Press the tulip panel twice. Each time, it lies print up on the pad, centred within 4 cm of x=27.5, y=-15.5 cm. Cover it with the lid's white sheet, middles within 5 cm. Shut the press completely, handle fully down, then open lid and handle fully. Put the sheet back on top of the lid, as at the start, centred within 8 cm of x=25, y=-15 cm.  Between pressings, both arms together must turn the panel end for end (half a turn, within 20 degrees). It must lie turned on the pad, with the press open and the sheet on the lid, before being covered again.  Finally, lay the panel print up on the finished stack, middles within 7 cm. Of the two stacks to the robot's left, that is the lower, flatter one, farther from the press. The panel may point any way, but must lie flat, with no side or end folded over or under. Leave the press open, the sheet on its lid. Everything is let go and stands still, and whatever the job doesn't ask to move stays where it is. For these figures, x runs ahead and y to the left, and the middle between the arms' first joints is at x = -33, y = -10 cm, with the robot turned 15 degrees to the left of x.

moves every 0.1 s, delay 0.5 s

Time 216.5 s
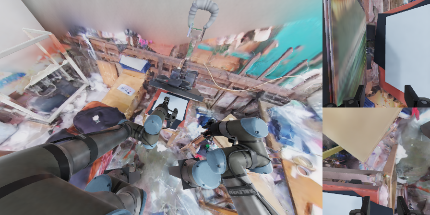C556 R581649304486595527462520410040 L519636351531553579481585451058

L497531493505500498500
L496527491505500498500
L496524489504500498500
L495521489504500499500
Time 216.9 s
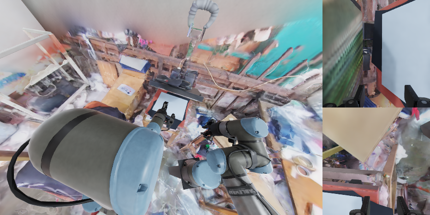C556 R581649304486595527462520410040 L519650353533546583483589457058

L496518490503500499500
L496515491503500499500
L497511492
L498508493502500499500
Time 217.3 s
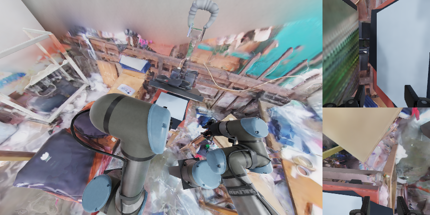C556 R581649304486595527462520410040 L517661350533540586486592463058

L499505496
L500503498
hold
hold
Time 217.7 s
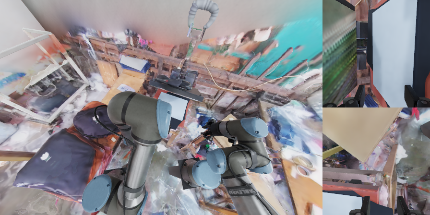C556 R581649304486595527462520410040 L516667347534536587487593467058

hold
hold
R499500503
R496502511
